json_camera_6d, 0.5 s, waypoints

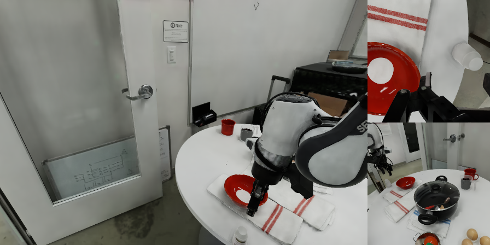R 211 252 542, -10 91 41, -56 29 -78, 68. Camera 602, 1 -89 -46
{"arm": {"position": [0.211, 0.252, 0.542], "rotation": [0.824, 0.306, -0.476, -0.557, 0.290, -0.778], "gripper": 0.068}}

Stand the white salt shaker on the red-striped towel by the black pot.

{"arm": {"position": [0.182, 0.288, 0.526], "rotation": [0.886, 0.219, -0.410, -0.464, 0.403, -0.788], "gripper": 0.068}}
